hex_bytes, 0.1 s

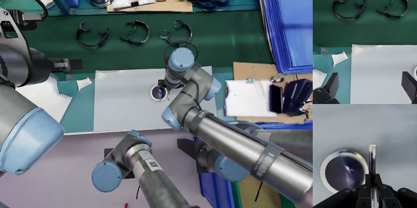R 91 703 219, 0 100 0, 100 0 -6, 8. L -261 386 188, -3 89 46, 100 0 7, 88. Camera 789, 3 98 18, 100 -3 0

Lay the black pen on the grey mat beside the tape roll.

7E868B7FE8028017A1FF7800800800800800800003
